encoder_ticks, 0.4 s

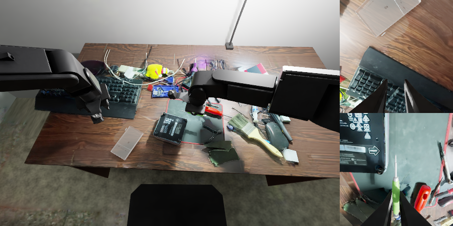R joints -55 21 88 -79 -56 12 74, 522 -61 76, 0 -1 -100, 96 -26 0, 11. L joints 79 -48 -113 97 -33 -56 14, 509 285 125, 6 -2 -100, -42 91 -4, 25. Torso joints 20. Base. Camera 218 27 603, 49 2 -87, 1 -100 -1
1420,2292,3051,1144,1414,2187,2894,11,2942,1506,764,3151,1678,1410,2212,25,20,0,0,2048

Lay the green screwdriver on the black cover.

1424,2230,3088,1116,1398,2076,2906,0,2942,1506,764,3151,1678,1410,2212,26,20,0,0,2048
